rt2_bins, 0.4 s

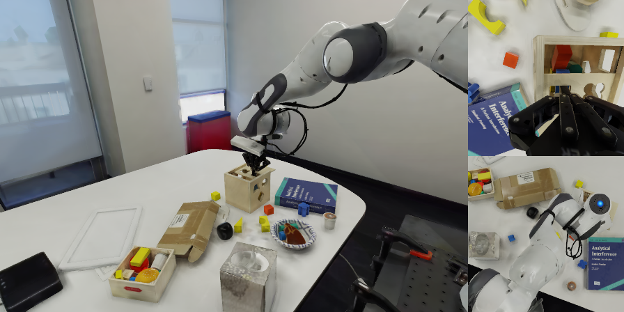R 724 -279 133, 13 0 -99, 99 0 13, 0. Camera 153 509 597, 61 -71 -36, -76 -64 -3

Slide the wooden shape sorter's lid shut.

0 129 148 128 129 128 128 255
